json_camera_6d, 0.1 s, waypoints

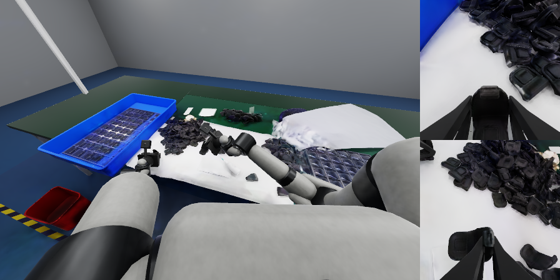R -18 19 632, -58 8 81, 51 -74 44, 8. L -312 85 715, 3 -24 97, 100 3 -2, 40. Base. Camera 595, 0 -71 -70
{"right": {"position": [-0.018, 0.019, 0.632], "rotation": [-0.631, -0.670, -0.391, 0.510, -0.738, 0.442], "gripper": 0.008}, "left": {"position": [-0.312, 0.085, 0.715], "rotation": [0.020, -0.971, -0.237, 0.999, 0.026, -0.022], "gripper": 0.040}, "base": [0.000, 0.000, 0.000]}

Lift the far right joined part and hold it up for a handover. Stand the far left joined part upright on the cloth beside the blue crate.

{"right": {"position": [-0.017, 0.020, 0.633], "rotation": [-0.632, -0.672, -0.386, 0.513, -0.736, 0.442], "gripper": 0.000}, "left": {"position": [-0.312, 0.085, 0.716], "rotation": [0.021, -0.971, -0.237, 0.999, 0.026, -0.021], "gripper": 0.000}, "base": [0.000, 0.000, -0.001]}
